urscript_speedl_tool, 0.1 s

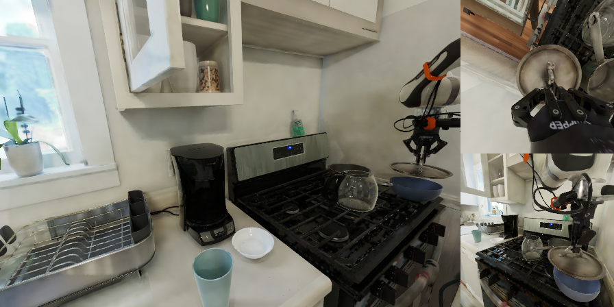R 804 239 765, 0 100 -1, -85 0 53, 13. Camera 453, -1 22 97, 100 4 0

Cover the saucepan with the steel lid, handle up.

speedl(in_tool([-0.013, 0.128, -0.003, 0.01, 0.03, 0.00]), a=5)
rq_move(255)
